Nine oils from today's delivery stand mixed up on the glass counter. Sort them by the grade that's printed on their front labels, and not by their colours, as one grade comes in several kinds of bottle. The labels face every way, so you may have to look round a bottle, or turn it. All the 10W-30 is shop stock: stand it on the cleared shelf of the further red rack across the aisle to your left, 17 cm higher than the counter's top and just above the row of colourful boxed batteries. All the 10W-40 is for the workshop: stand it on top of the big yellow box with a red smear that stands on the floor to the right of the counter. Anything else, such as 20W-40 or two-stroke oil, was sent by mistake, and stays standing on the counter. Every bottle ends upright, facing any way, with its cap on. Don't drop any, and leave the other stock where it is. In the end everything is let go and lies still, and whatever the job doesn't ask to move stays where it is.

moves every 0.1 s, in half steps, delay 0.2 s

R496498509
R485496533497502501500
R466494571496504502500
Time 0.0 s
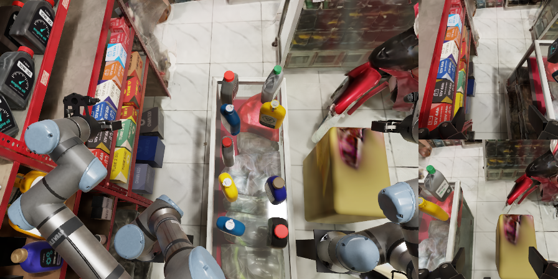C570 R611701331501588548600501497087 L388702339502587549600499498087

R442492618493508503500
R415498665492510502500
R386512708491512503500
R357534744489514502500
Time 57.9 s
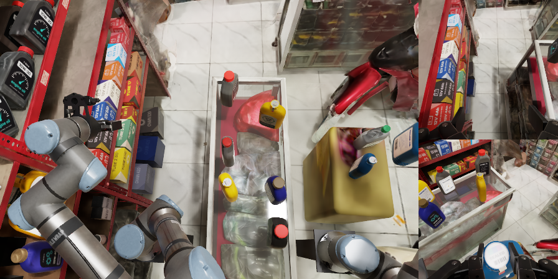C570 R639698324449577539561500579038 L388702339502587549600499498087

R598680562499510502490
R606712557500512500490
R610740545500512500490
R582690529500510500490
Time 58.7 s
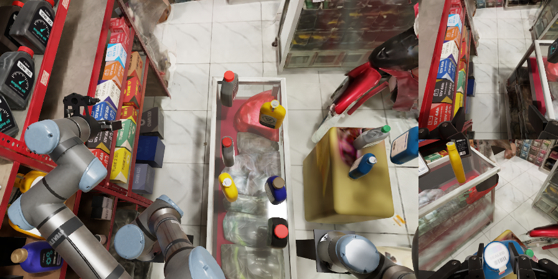C570 R661742335452577543567500574038 L388702339502587549600499498087

R545712465500512500490
R535716449500512500490
R524730432500514500490
R512736414500514500490
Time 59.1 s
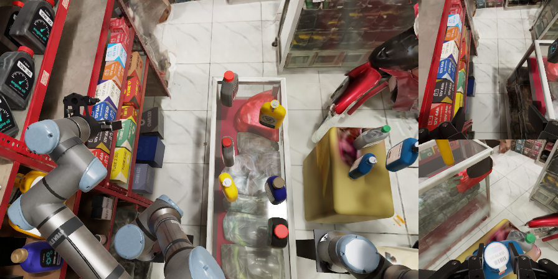C570 R667766333454577545570500571038 L388702339502587549600499498087

R497728401500514500490
R482710394500514500490
R471686393502512501490
R461660397502512501490
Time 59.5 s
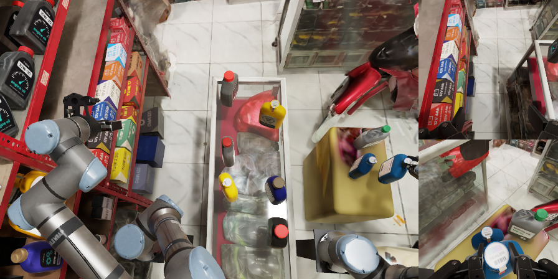C570 R670793324457577547574500567038 L388702339502587549600499498087

R458632404502510501490
R458606416502508501490
R464580432500508500490
R470554451
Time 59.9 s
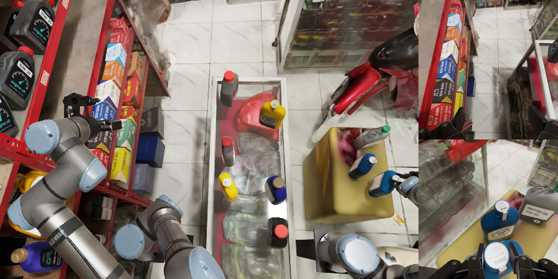C570 R666816310460577550578500563038 L388702339502587549600499498087

R480534469
R486518481
R492510490
R494504494
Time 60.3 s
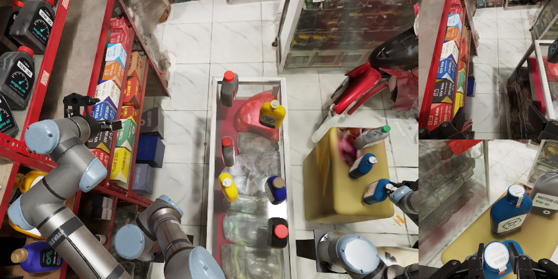C570 R663822305461577551579500561038 L388702339502587549600499498087

R495502497
R497500498
hold
hold
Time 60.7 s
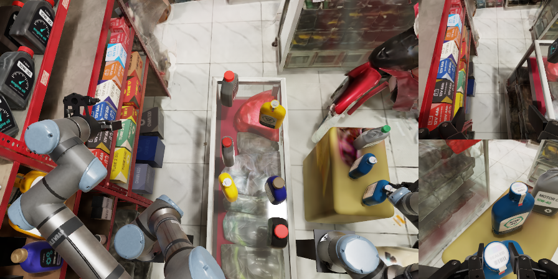C570 R662822304461577551579500561038 L388702339502587549600499498087

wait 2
R500502500
R502504501
R502506501
R500508500
R500508500
R502508501
R502508501
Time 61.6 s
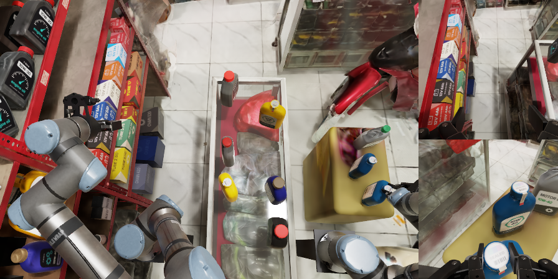C570 R662823304461577551579500561038 L388702339502587549600499498087

R502508501
R502508501
R502506501
R502506501
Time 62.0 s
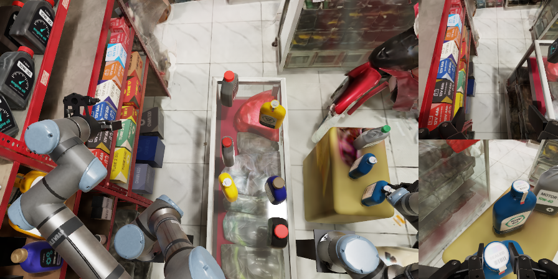C570 R662824304461577551579500561038 L388702339502587549600499498087

R502504501
R502504501
R502504501
R502504501
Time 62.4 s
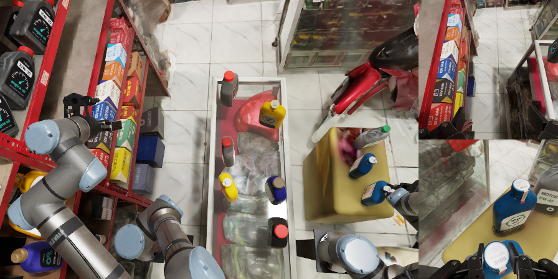C570 R662825304461577551579500561038 L388702339502587549600499498087

R502504501
R501504503
R501504503
R501504503
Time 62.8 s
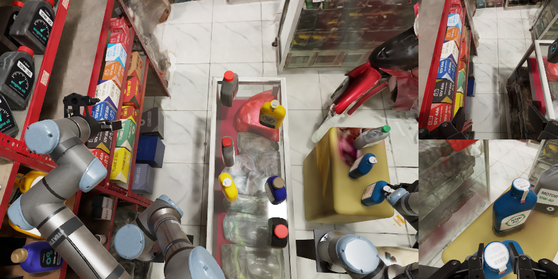C570 R662825304461577551579500561038 L388702339502587549600499498087

R500500500
hold
R498498499
hold
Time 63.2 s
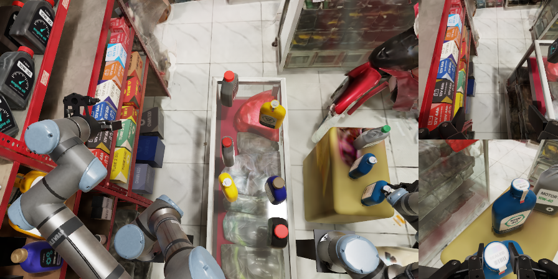C570 R662825304461577551579500561038 L388702339502587549600499498087

R499498497500500500540
R501498498500500500540
R500498500500500500540
R500496500500500500540
R503484495499500502540
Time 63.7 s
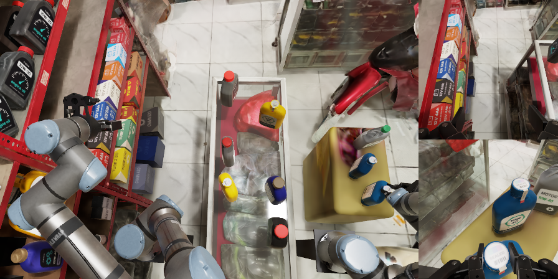C570 R662825304461577551579500561040 L388702339502587549600499498087

R506470492499500502530
R512434482499500502514
R520402475500500500510
R520370475500500500508
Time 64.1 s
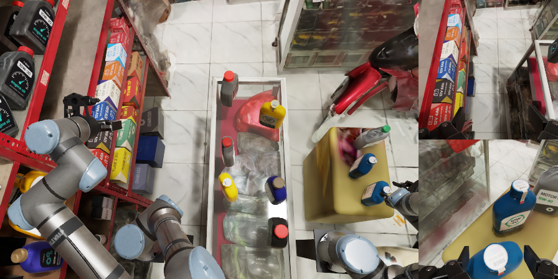C570 R662823304461577551579500561079 L388702339502587549600499498087

R517350478
R512360486
R507378490
R503414495
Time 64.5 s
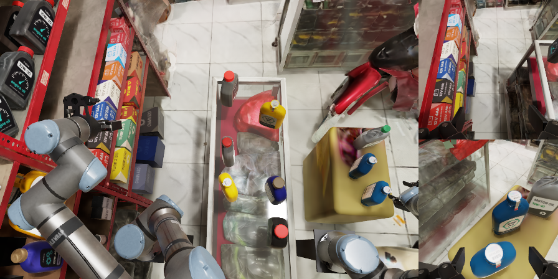C570 R665807301461576551579500561087 L388702339502587549600499498087

R502446497
R501472498
R502486501
R502494501
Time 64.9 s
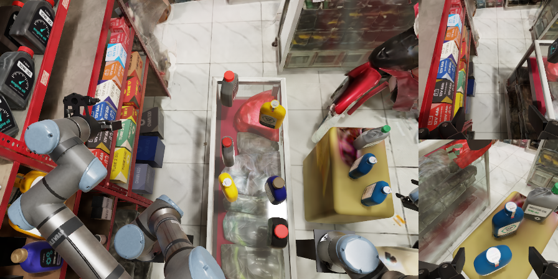C570 R665797300461576551579500561087 L388702339502587549600499498087

hold
hold
hold
hold
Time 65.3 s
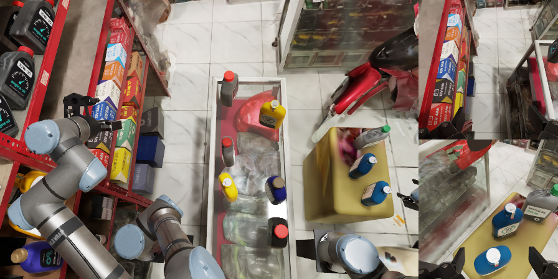C570 R665796300461576551579500561087 L388702339502587549600499498087

hold
L504500508501504498500
L519502530502516497500
L542504562506534492500
L573508603509554487500
L611512640512576482500
L654522672517594475500
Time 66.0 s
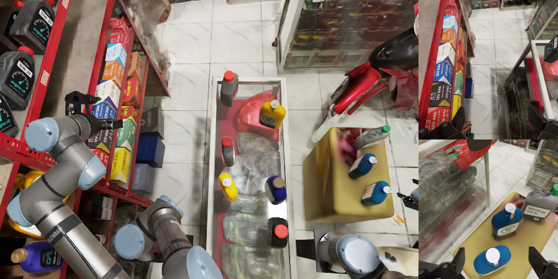C570 R665796300461577551579500561087 L391702343508586550599497490087

L701532691520610470500
L669528653517588475500
L705540653520596470500
L744554650524600465500
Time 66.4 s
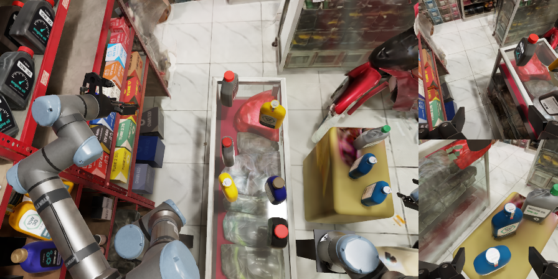C570 R665796300461577551579500561087 L406705361532582548590490457087

L704546616520580470500
L748564615525590464500
L688550579518566473500
L736568575522576464500
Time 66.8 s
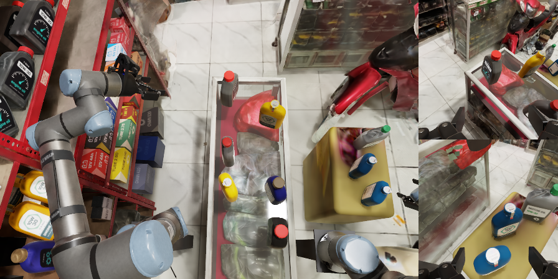C570 R665796300461577551579500561087 L435711380561571535561485423087

L779588563524582458500
L734574547519566465500
L769592530522572457500
L697570515517552468500
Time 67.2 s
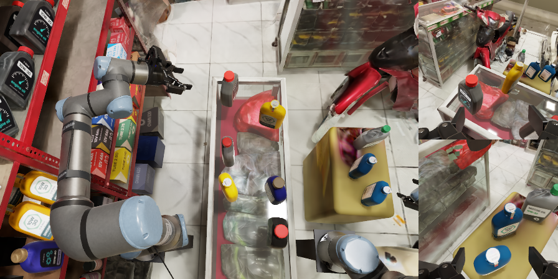C570 R665796300461577551579500561087 L464719389580558517531485406087

L727586499517556463500
L747600481518556459500
L699582480514546466500
L708592464515544464500
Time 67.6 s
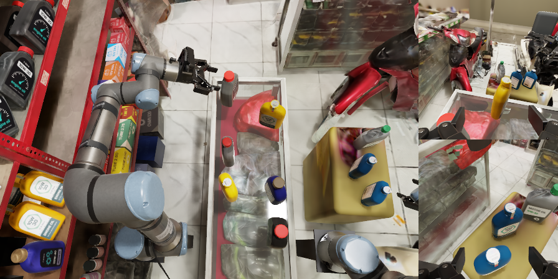C570 R665797300461577551579500561087 L491729391590545501506490401087

L694590455512540465500
L678586451510536468500
L643570456508528474500
L596548468505520482500
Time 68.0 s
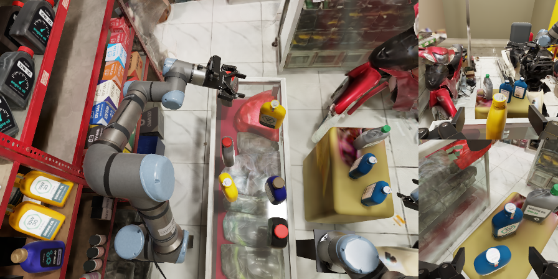C570 R665796300461577551579500561087 L515740387594531486486496401087

L557530480502512489500
L531516490502506494500
L515508496
L507504497
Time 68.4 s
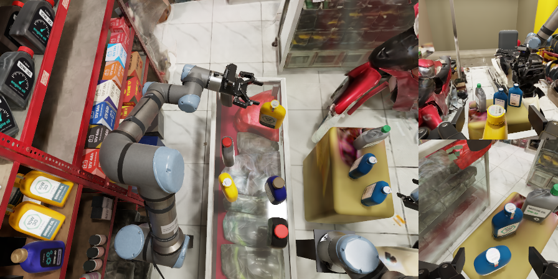C570 R665796300461577551579500561087 L527745383595525479478500402087

L504502498
hold
hold
hold
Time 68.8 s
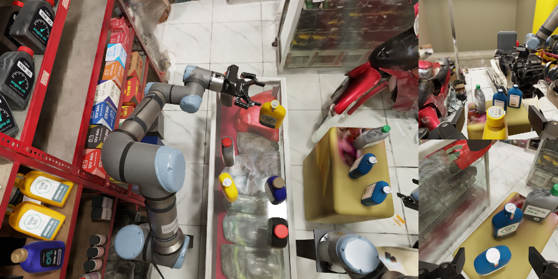C570 R665796300461577551579500561087 L527746383595524478478500403087

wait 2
L503512499
L507522497499502502500
L508526498
L509532497
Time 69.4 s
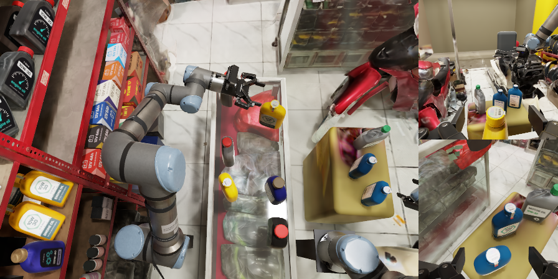C570 R665796300461577551579500561087 L528746383595524478478500403087

L512536496502504501500
L511532498
L512536496
L512538496
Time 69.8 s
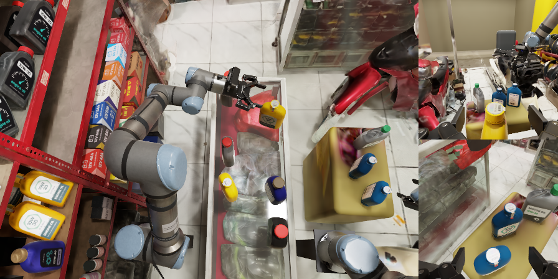C570 R665796300461577551579500561087 L529750382594524477477499403087

L511534498
L512538496500502500500
L512540496
L512536496
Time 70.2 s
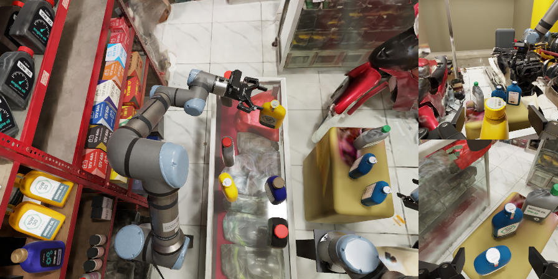C570 R665796300461577551579500561087 L530754382594524477476500403087

L512538496
L514538497
L512534496
L514536497
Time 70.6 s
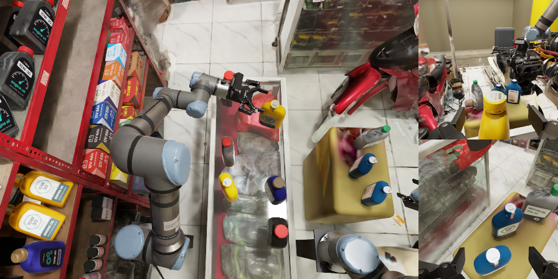C570 R665796300461577551579500561087 L532759381594524476475500403087

L512536496
L512534496
L511534498
L511532498
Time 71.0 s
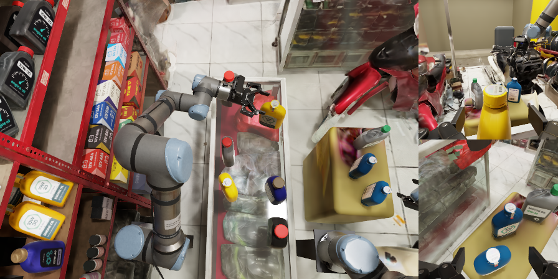C570 R665796300461577551579500561087 L533763381594524476475500403087

L511530498
L511528498
L508520498
L506518499
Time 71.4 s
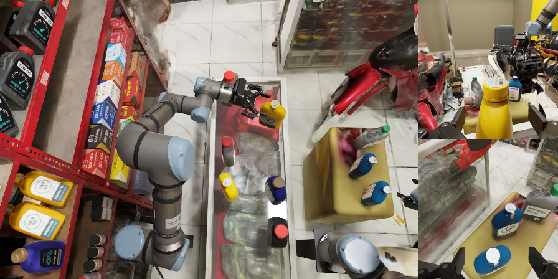C570 R665796300461577551579500561087 L535767381594524476475500403087

L506518499
L506518499
L506518499
L506516499
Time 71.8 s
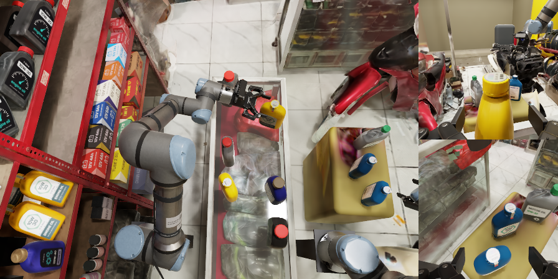C570 R665796300461577551579500561087 L535769381594524476475500403087

L506514499
L506514499
L503510499
L503510499
